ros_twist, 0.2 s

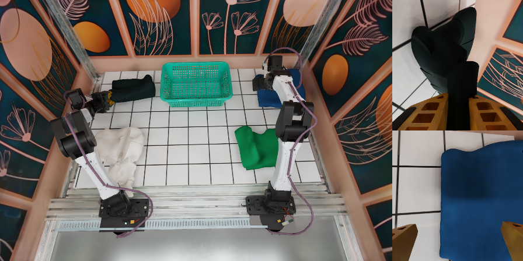R 570 -365 101, 55 -15 -82, -4 -99 16, 91. L 522 422 93, 81 -40 -42, 49 8 87, 15. Camera -165 5 946, 49 0 -87, -2 -100 -1

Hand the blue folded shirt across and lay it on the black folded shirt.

right_twist: {linear: {x: 0.000, y: 0.000, z: 0.000}, angular: {x: 0.00, y: 0.00, z: 0.00}}
right_gripper: {position: 0.092}
left_twist: {linear: {x: 0.006, y: -0.006, z: 0.018}, angular: {x: 0.04, y: -0.11, z: -0.02}}
left_gripper: {position: 0.000}
